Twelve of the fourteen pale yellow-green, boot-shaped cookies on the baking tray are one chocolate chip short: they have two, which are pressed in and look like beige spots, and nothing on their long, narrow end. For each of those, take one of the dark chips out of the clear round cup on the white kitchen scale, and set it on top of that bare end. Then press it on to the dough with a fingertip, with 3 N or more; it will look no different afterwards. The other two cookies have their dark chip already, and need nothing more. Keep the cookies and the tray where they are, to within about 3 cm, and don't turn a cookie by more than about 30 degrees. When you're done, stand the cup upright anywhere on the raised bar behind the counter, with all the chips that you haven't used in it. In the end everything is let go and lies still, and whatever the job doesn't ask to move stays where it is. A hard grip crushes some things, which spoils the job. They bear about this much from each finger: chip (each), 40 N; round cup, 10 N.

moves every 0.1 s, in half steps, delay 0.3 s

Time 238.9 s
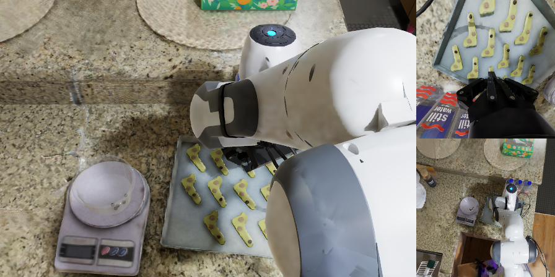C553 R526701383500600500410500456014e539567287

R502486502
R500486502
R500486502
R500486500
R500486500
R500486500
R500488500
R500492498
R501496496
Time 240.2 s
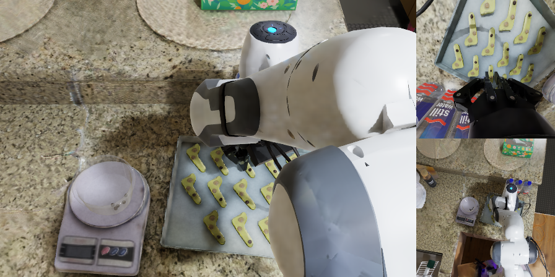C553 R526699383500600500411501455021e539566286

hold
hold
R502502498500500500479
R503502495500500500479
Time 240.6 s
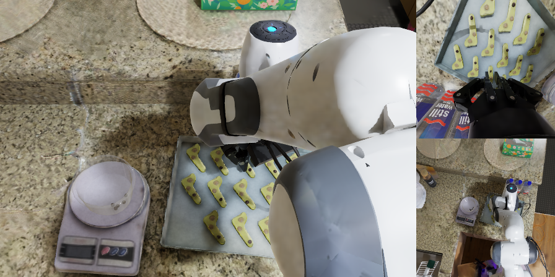C553 R526699383500600500411500455021e540566286

R506502491500500500482
R507502487500500500491
R506506489
R504512489
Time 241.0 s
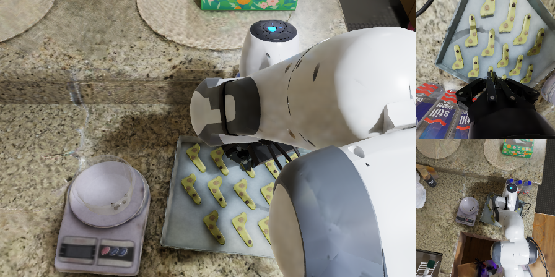C553 R526699383501600500411500455000e540566286

R502514490
R502516492
R502520492
R502524492
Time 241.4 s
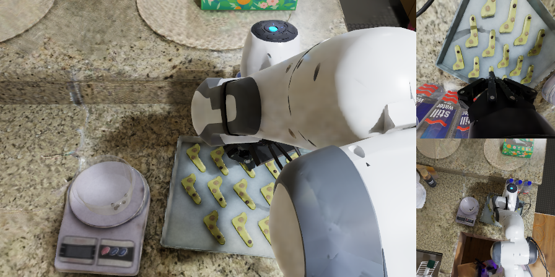C553 R527699383501600499411500455000e540566286

R502528492
R502530492
R501528496
R501526496
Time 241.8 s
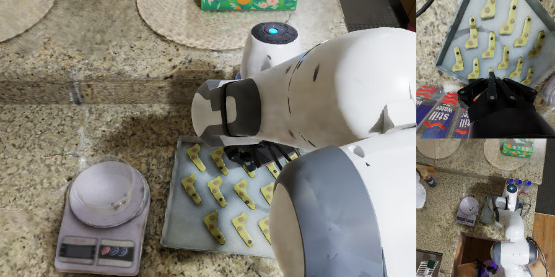C553 R527700382501600498411500455000e540566286

R501526496
R499526496
R501526496
R501526496
R499526496
R499526496
R499526496
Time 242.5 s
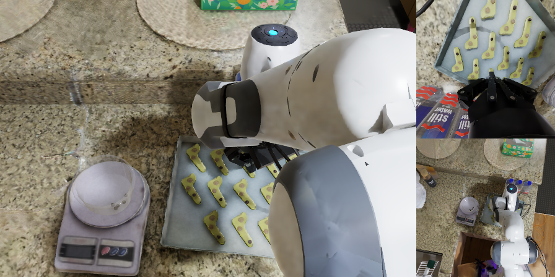C553 R527701382501600499411500454000e540566286

R499526496
R499526496
R499526496
R499526496
R499504496
R499484496
R499442496
R499402494
R478374489
R458360486502504502500
R407392475502508500500
R364430467500510500500
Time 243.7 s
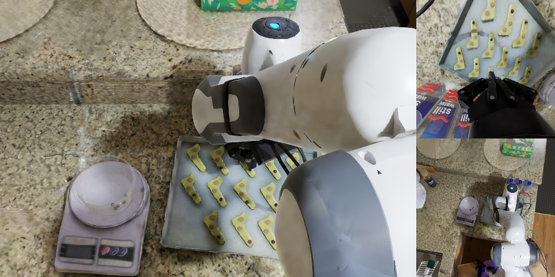C553 R526692382500600499412500453000e541564282

R317468457500512498500
R291492454498512498500
R281500454498512498500
R280502460498512498500
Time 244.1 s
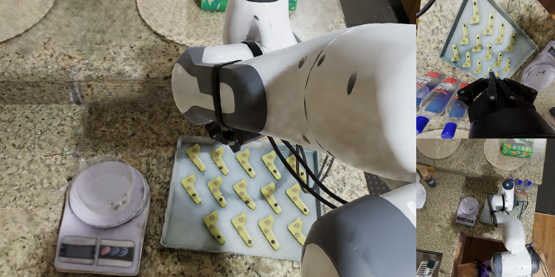C553 R510678378499600501411499455000e540561274

R298502470499514496500
R315504477499514496500
R357504490499512496500
R392506499498512498500
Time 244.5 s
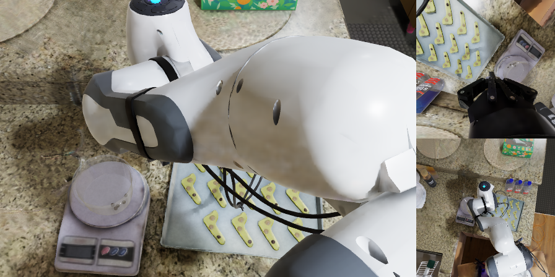C553 R476678368498600501410499457000e533562275

R439504508498510498500
R469502510498508498500
R486500509499508496500
R491498506498506498500
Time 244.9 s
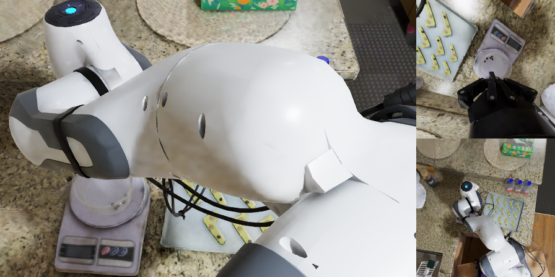C553 R457678365499600501409499459000e527565278

R493498505498506498500
R493500505498506498500
R493500505
R493502503
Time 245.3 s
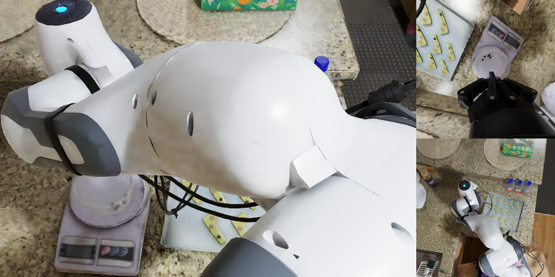C553 R456678366499600500408499460000e526566279

R494502501
hold
hold
hold
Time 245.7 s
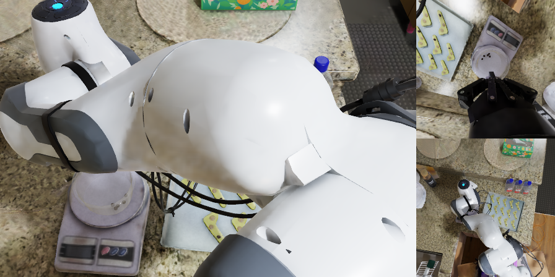C553 R455678367500600500407500462000e525567280

hold
hold
R506504489498500500514
R511512478496500499512
R516530462495500497510
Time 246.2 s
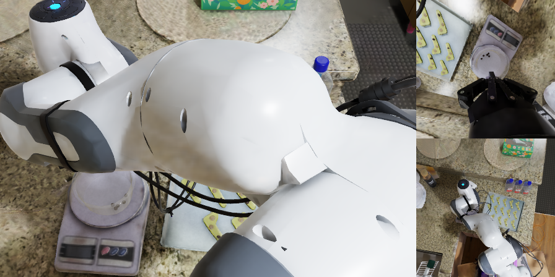C553 R455679367500600500407500462000e525567280

R520550449493500496500
R518566451492500498500
R516574462
R507564477
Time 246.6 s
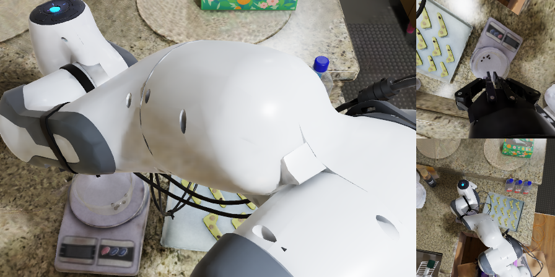C553 R456681364502600497407501462013e524567280

R503554486
R500534492
R499518494
R497508495
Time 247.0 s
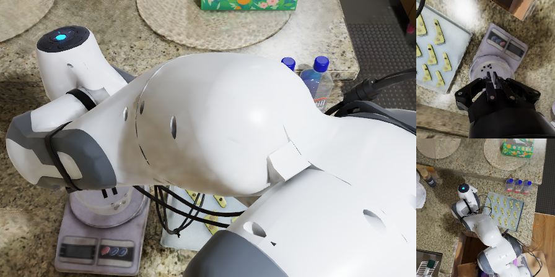C553 R458691360504600494408502462013e523568281

R497504495
R497504493
R499504494
R500502492
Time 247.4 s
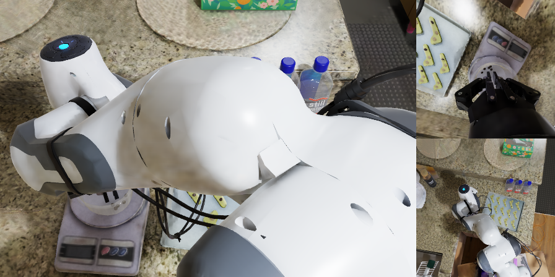C553 R458692360504600494408502462013e523569282

R500500492
R502496492
R501494494
R503494496
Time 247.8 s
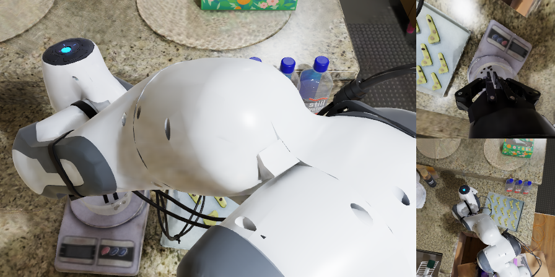C553 R458694360503600495407501462013e523569282

R502494498
hold
hold
hold
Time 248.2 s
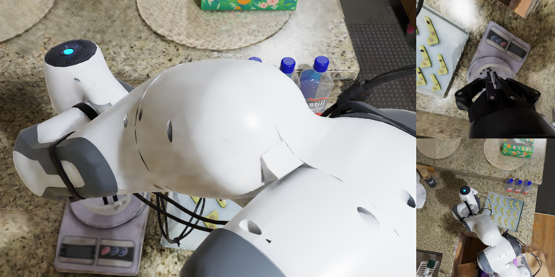C553 R458693359502600495407500463013e523568281

hold
hold
hold
hold
hold
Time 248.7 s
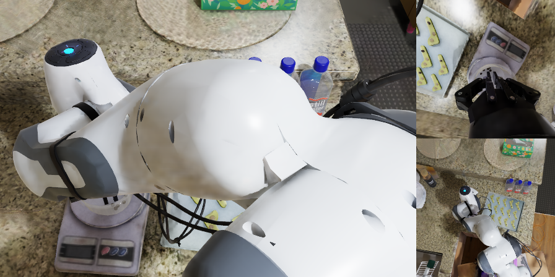C553 R458693359502600495407500462013e523568281

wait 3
R498506502
R498510500
R498512500
R498514500
R500514498
R501512496
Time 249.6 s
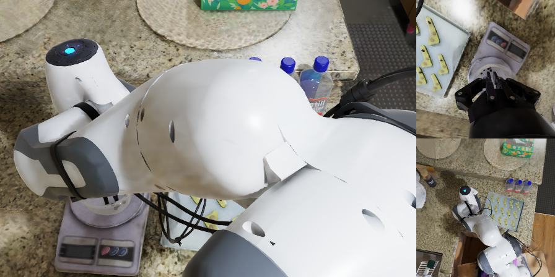C553 R459693358502600495407500462013e523568281

R501508496
R501506496
R498504498
hold
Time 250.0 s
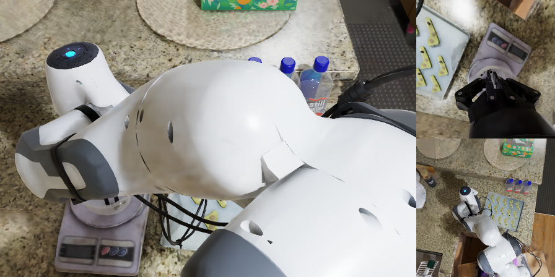C553 R459694358502600494407500462013e523568281

hold
hold
hold
hold
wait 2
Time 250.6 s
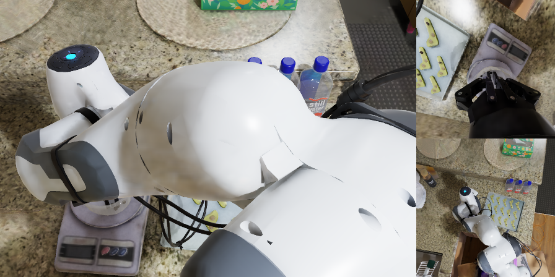C553 R459695358502600495407500462013e523568281

hold
hold
hold
R500502500
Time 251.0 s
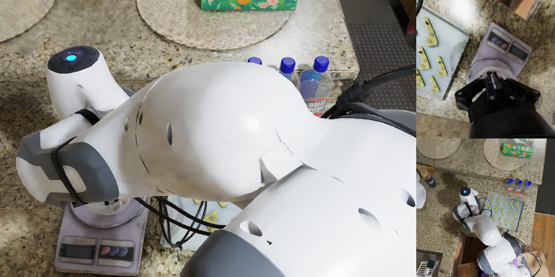C553 R459695358502600495408500462013e523568281

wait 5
R500502500500500498488
R500502500500500498488
R500502500500500500490
R500502502500500500495
R500502502500500500495
R500502502500500500495
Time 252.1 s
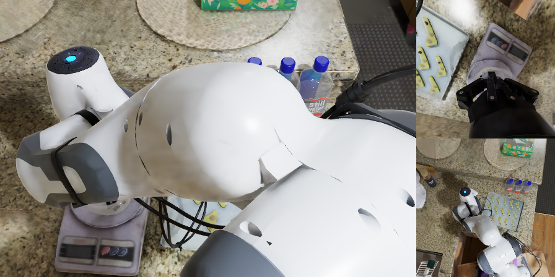C553 R459695357502600495408500462006e523568281

R499482504
R499464506
R498428512
R495396513
R508392520
R522400525
R563434543500494498495
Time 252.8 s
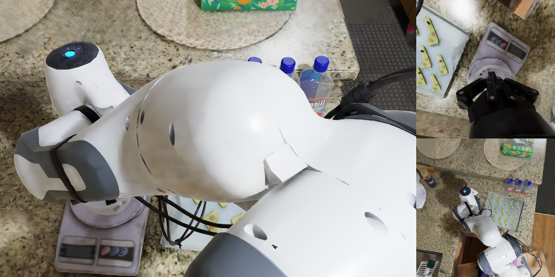C553 R458690359501600496408499462006e525567280

R599464558500488498495
R639492579500484498494
R666506590500482498495
R670532589502482500495
